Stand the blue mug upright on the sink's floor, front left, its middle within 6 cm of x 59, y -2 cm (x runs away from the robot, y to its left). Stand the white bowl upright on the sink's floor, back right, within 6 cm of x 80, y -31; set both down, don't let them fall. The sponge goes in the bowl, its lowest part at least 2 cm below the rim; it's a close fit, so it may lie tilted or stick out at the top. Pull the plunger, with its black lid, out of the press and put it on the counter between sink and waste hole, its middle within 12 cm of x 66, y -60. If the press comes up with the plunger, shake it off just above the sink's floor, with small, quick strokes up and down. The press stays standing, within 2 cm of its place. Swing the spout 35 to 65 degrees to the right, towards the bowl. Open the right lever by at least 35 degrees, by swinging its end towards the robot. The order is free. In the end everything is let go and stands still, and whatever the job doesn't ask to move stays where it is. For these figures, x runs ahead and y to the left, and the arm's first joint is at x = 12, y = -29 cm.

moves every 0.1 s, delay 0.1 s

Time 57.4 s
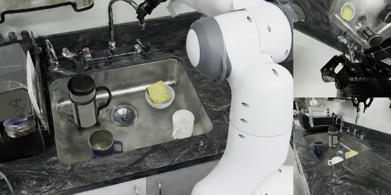C548 R497692516464589527442501419045e545610383

R502481513500493503500
R509461496500494502500
R515451486500501502500
R519447479500507502500
R520455474499515502500
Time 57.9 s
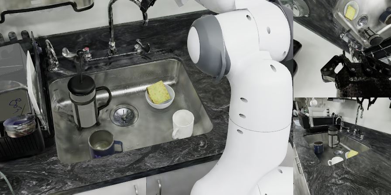C548 R500685520462588527444502417045e546612385

R519468468498520501500
R520477467498523500500
R519482468498525499500
R514489475499517498500
R509495482499510498500
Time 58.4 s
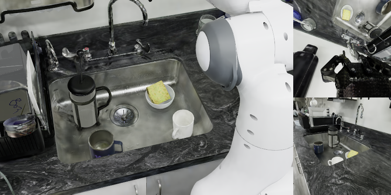C548 R505672513468588535425499434045e548604373

R506500489500504498500
R505503495
R505503498
R504502498
R502500498
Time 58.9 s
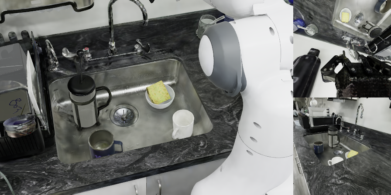C548 R507671509471588537421499439045e548603368

R501499498
R500498499
hold
hold
hold
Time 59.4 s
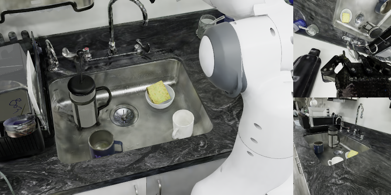C548 R507671509472588537421501439045e548602368

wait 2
R498502499e499500500
R491504497499502500500e498500500
R481507492498503500500e496500499
R470510487497505499500e494500498
R460513482497506498500e491499496
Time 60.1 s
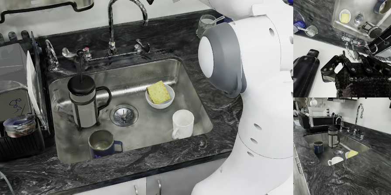C548 R503672507473589536419500441045e547602367

R452515477498508498500e490499495
R445517473498509498500e489499493
R442518468498510499500e489499492
R441518464499510499500e489498490
R441517461500510499500e489498489
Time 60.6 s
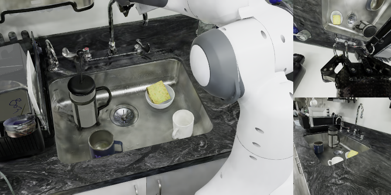C548 R484678498479591536414501449045e543602366

R442516458501510500500e490498488
R444515457502510501500e491498488
R449514458502509501500e492498488
R455513460502508502500e494498489
R461511463502507502500e495498491
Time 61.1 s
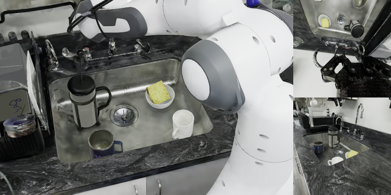C548 R460685482484591539409502459045e539602362

R469509469502506502500e496498492
R477506475502504502500e498499493
R486503484501503502500e499499495
R495501492e501499497
hold
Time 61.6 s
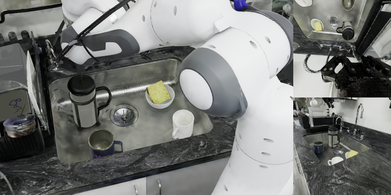C548 R447688470484589542407500464045e537601359

R503499502
R503499502
R503499502
R503499502
R502499502
hold
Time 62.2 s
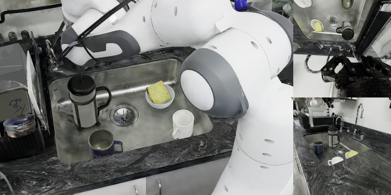C548 R448688470484589542406500465045e537601359

hold
hold
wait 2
R497510503
R495519507
R494528511
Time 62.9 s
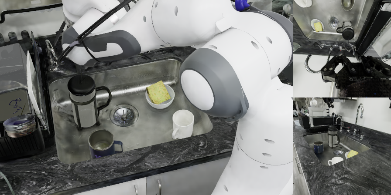C548 R448689471484589543406500465045e536602360

R492533514
R492528513
R492525514
R492520513
R492516513
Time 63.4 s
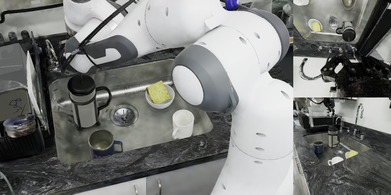C548 R447697473484589542407500464045e534603363

R492513513
R493511513
R493508512
R493505512
R493503511
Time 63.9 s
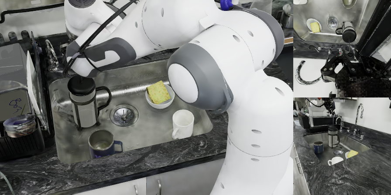C548 R447701474484589542407500464045e533604365

R493502511
R494502511
R494503510
R495503509500501499460
R497503507500500499460
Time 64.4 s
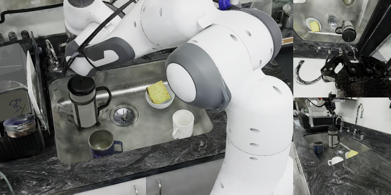C548 R446701475484589542406500465043e532605366

R499502504500500499460
R500500501500500499467
R501499499500500499474
R502499498500500499474
R502499498500500499474
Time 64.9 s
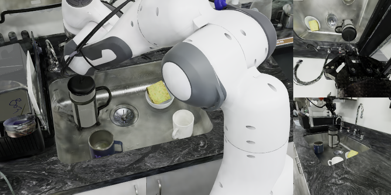C548 R445702477484589543406500465026e530606367

R502499498
R502499498
R502499499
R503499499
R502493499
R502487499
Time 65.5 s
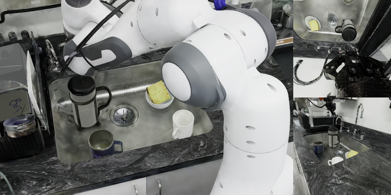C548 R445702477484589543406501465026e530606367

R501487498
R500488498
R498488498
R498488498
R498488498
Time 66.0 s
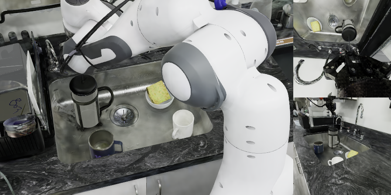C548 R446702477486590542406502465026e530606367

R498488498
R498488498
R498490498
R498494498
R499498498
R499501498
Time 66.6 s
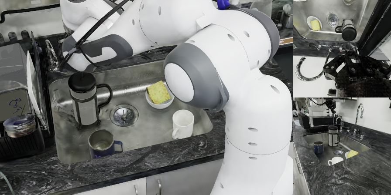C548 R446698477485589543406501465026e531605366

R500503498
R500503498
R500503498
R500503499
R499502499
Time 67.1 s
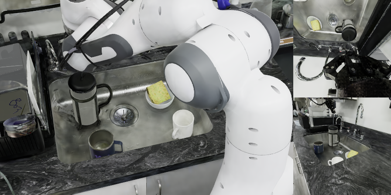C548 R446698477485589543406501465026e531605366

hold
hold
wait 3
R500505503
R500509504
R500509504504500502490
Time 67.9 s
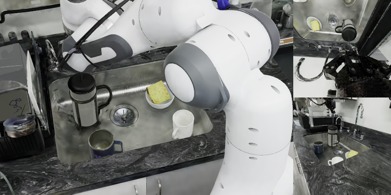C548 R445699476485589542406501465026e531605366

R499507505508500504490
R499504505500500501490
R501502504490501497490
R500499505497502499490
R496496508509501503490
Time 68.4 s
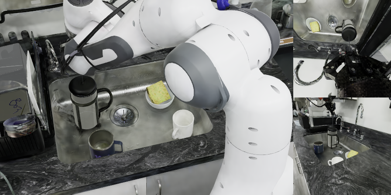C548 R447701475485591540406500465026e531605366

R495499507503500501490
R497501503493501497490
R498500502498501500490
R496498506509501503490
R495498507504500501490
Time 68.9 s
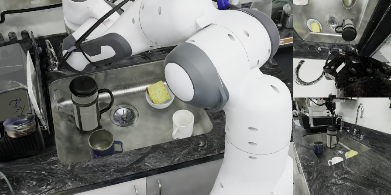C548 R446700476484590542407500464026e531605366

R498500503493501497490
R499500502498501500490
R497497505509501503490
R496499506503501501490
R498501503493501497490
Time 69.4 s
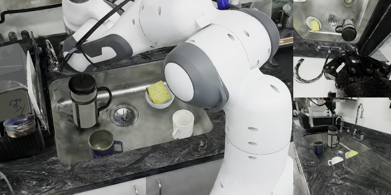C548 R446700476484589543407500464026e531605366

R499500502498501500490
R500502503508501502490
R500506501502500500490
R503509497491501496490
R503507497497502499490
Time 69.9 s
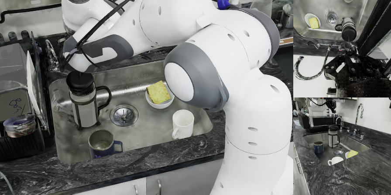C548 R445699477483589542407500464026e531605366

R500503501508501502490
R500505501502500500490
R502509497491501496490
R503507497495502498490
R500503501503501500490
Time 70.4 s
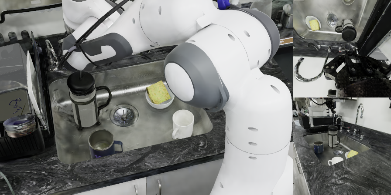C548 R445698477484590541407499464026e531605366

R499505502504500500490
R501507500501501499490
R502505499
R502501499
R502497499
R502494499
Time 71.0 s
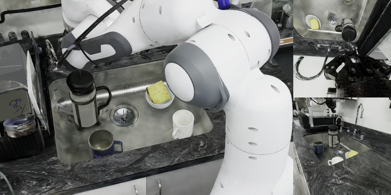C548 R445697477483589543407500463026e531605366

R502496499
R502499499
R502503499
R501505499
R500505499
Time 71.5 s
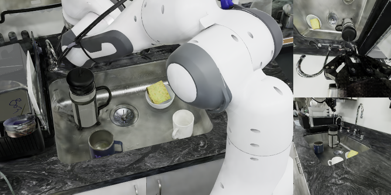C548 R445695477483589543407500464026e532604365

R499503500
R498502501
R498502502
R498502502
R498502502
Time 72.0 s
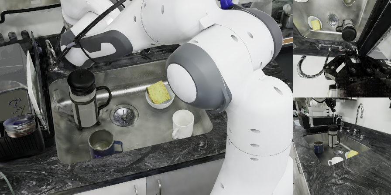C548 R446695476484589542407501464026e532605365

R499502502
R500501502
hold
hold
hold
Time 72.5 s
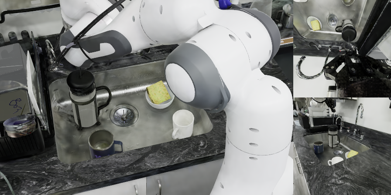C548 R445696477485590542406500465026e532605366

hold
R501480500
R501460499
R510451497
R520448494
R534464491
R545481491
